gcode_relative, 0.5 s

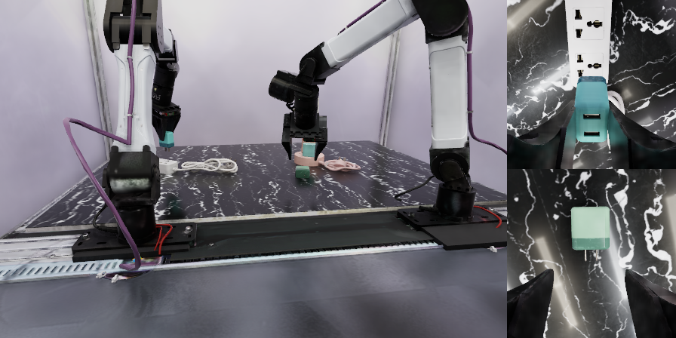R 288 -78 77, 56 -16 -81, -29 -96 0, 65. L 425 318 118, 23 28 -93, 81 -58 3, 27. Camera -484 163 282, 95 -12 -30, -13 -99 0

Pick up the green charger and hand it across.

T1 G91 G1 X-0.4 Y-0.2 Z0.2 A0.0 B0.1 C0.0 S65.9
T2 G91 G1 X0.2 Y-0.2 Z-0.2 A0.0 B-0.1 C-0.4 S0.0
